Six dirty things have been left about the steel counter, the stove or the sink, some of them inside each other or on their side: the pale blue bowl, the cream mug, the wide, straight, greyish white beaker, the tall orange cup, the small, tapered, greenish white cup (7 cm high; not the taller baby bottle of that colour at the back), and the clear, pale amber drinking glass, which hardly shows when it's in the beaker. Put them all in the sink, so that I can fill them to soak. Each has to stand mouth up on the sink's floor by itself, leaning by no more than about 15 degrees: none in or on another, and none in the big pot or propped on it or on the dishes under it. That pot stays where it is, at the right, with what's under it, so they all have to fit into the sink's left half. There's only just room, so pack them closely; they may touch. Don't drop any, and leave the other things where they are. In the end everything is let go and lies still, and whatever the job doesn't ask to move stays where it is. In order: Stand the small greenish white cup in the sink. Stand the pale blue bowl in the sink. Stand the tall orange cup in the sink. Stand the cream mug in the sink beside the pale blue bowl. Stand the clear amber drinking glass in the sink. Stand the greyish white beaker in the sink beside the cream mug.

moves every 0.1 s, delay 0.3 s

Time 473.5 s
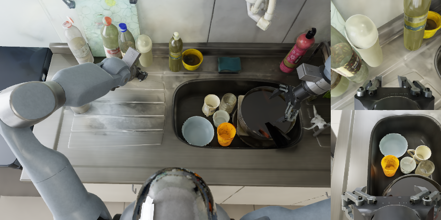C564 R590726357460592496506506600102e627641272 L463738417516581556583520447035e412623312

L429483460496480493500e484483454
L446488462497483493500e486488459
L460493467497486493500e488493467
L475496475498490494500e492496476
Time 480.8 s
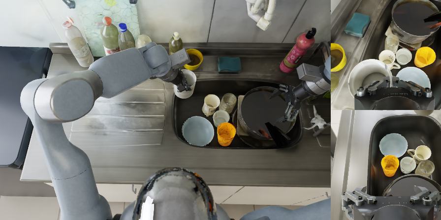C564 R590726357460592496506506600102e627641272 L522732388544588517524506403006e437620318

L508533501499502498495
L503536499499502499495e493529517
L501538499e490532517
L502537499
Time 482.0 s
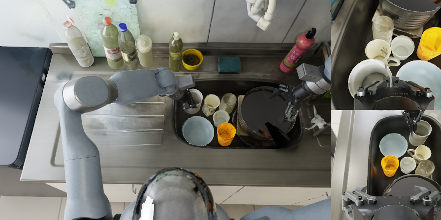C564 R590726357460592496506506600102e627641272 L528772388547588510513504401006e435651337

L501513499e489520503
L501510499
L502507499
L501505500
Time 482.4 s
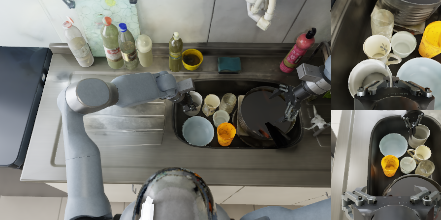C564 R590726357460592496506506600102e627641272 L528777388547588510513504401006e435657338

L502505500e494511501
L502506499e493513501
L501506499
L501504499
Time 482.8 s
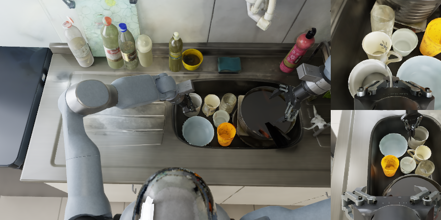C564 R590726357460592496506506600102e627641272 L528780388547588510513504401006e433661339

hold
hold
hold
hold
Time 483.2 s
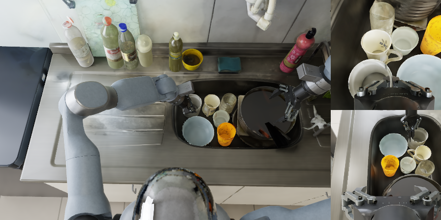C564 R590726357460592496506506600102e627641272 L528783388547588510513504401006e432664339

hold
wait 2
L500499500500500500517
L500500500500500500517
L500500500500500500515
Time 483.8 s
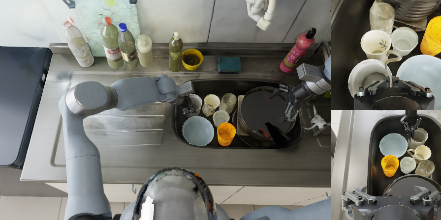C564 R590726357460592496506506600102e627641272 L528782388547588510513504401006e432664339

L499500500500500500505
hold
hold
hold
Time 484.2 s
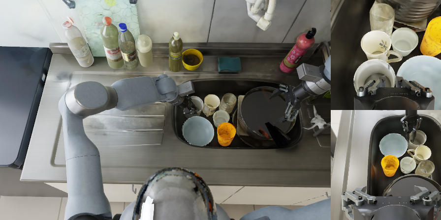C564 R590726357460592496506506600102e627641272 L529782388547587510513504401022e432664339

L500491500
L500481500
L500460500
L500445499
L501436501501500500540
L501438499500500500540
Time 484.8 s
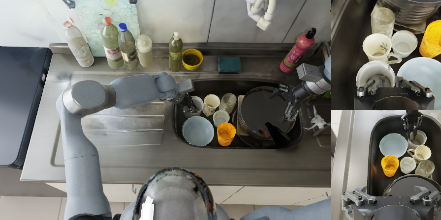C564 R590726357460592496506506600102e627641272 L528777388547588510513504401022e431660338

L501451498500500500540
L501462500501500500540e504470488
L500482498500500500540e506480493
L499495500500501501528
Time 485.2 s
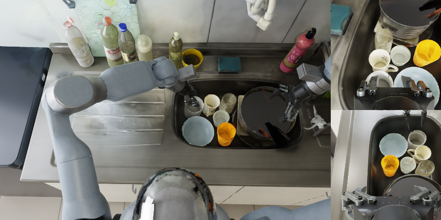C564 R590726357460592496506506600102e627641272 L528753388547588510514504401057e428647334

L498504498499500501513
L500502499
hold
L499502498
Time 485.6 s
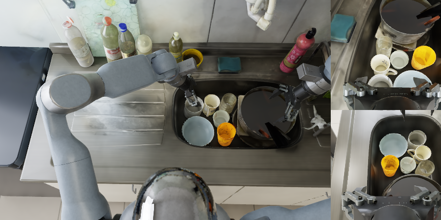C564 R590726357460592496506506600102e627641272 L529745388547587510514504401103e429640331

hold
hold
hold
hold
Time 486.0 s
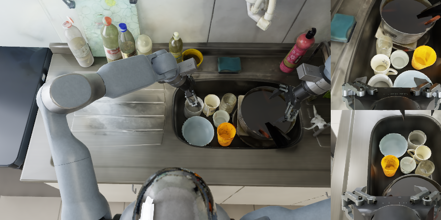C564 R590726357460592496506506600102e627641272 L529746388547588510514504401103e427639330

L472485512501497501500e486490491
L414450532502489504500e458469468
L371419541502482504500e437457446
L419442525502488501500e459473462
L454466508501494500500e477486475
L480488496e490494488
L487489504
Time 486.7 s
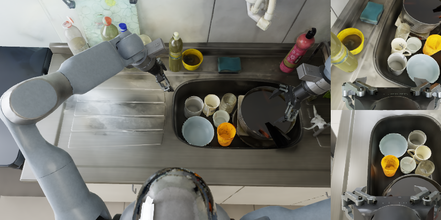C564 R590726357460592496506506600102e627641272 L496726399542589518529506404103e413630319

hold
hold
hold
hold
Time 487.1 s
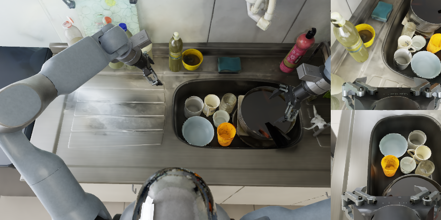C564 R590726357460592496506506600102e627641272 L487720399541589520532506405103e408627314

hold
hold
hold
hold
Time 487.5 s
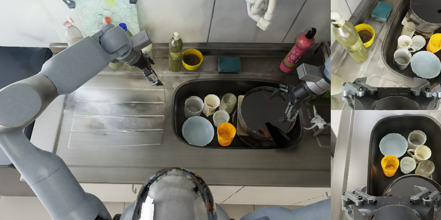C564 R590726357460592496506506600102e627641272 L487721399541589519532506405103e408627314

hold
hold
hold
hold
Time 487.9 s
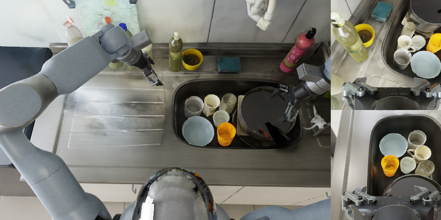C564 R590726357460592496506506600102e627641272 L487721399541589519532506405103e408627314

hold
hold
hold
hold
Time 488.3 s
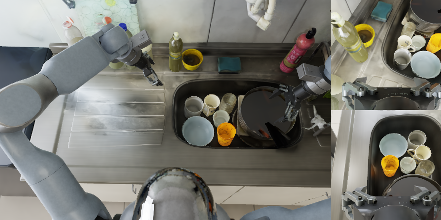C564 R590726357460592496506506600102e627641272 L487721399541589519532506405103e408627314

done
